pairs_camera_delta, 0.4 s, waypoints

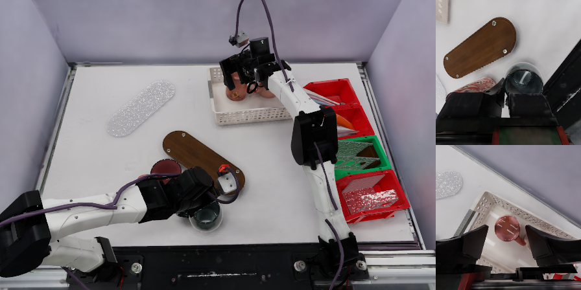R 69 -243 1135, -45 -27 85, 83 -49 28, 91. L -44 147 919, 47 1 88, 46 85 -25, 8. Camera 946, 0 -52 -86

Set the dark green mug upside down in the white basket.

R: position x=+17 y=-16 z=-87 rotation rx=+2.8 ry=-7.2 rz=+8.2 grip=+1 | L: position x=-12 y=-32 z=-63 rotation rx=+6.5 ry=+12.7 rz=-9.0 grip=-8
